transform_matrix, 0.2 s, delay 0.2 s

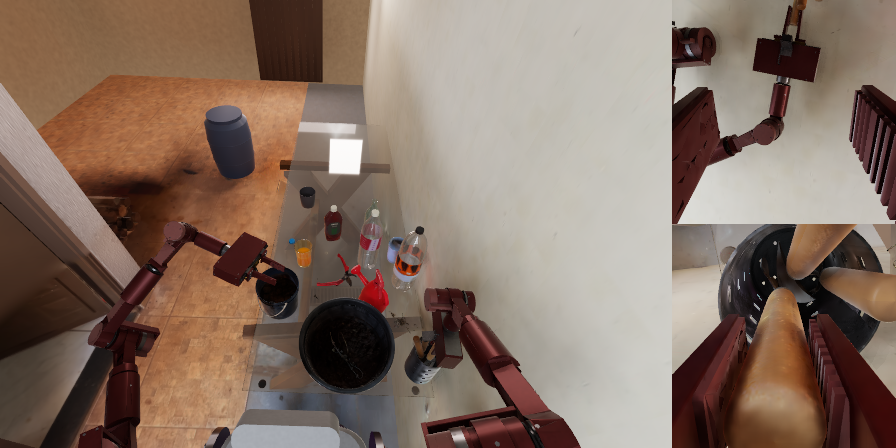R 323 -381 241, 3 -3 -100, 99 -10 3, 22. L 470 105 387, -32 -92 -21, 94 -29 -16, 49. Camera -41 -58 1160, 68 -1 -73, 2 -100 3
right matrix: 0.102 0.994 0.032 0.323 0.995 -0.101 -0.026 -0.381 -0.022 0.035 -0.999 0.241; gripper: 0.022
left matrix: -0.086 0.943 -0.322 0.470 0.244 -0.293 -0.924 0.105 -0.966 -0.158 -0.205 0.387; gripper: 0.049

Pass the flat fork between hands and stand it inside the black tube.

right matrix: 0.102 0.994 0.029 0.320 0.994 -0.101 -0.030 -0.381 -0.027 0.032 -0.999 0.228; gripper: 0.010
left matrix: -0.088 0.943 -0.322 0.470 0.245 -0.293 -0.924 0.105 -0.965 -0.160 -0.206 0.387; gripper: 0.050
